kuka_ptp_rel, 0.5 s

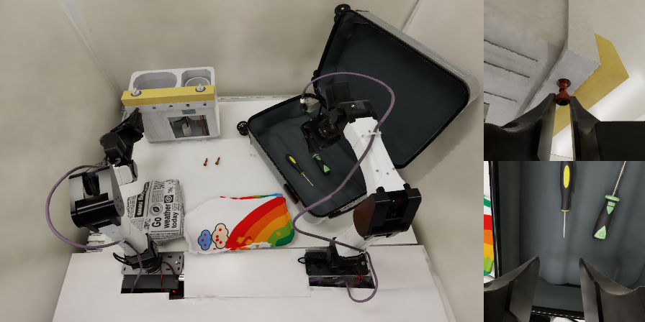R joints 7 91 94 -70 -13 -26, 327 -240 228, 36 27 -89, 59 -81 -1, 42. L joints 17 97 42 54 12 -119, 472 387 232, 99 10 -3, -3 50 87, 13. Camera -174 -17 949, 53 2 -85, 1 -100 -2

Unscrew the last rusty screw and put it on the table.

R: PTP_REL {A1 -2.95, A2 -2.42, A3 -0.13, A4 8.59, A5 4.74, A6 -10.27}
R: GRIP(58.1)
L: PTP_REL {A1 2.07, A2 -9.35, A3 -8.59, A4 -0.51, A5 1.90, A6 9.33}
L: GRIP(0.0)
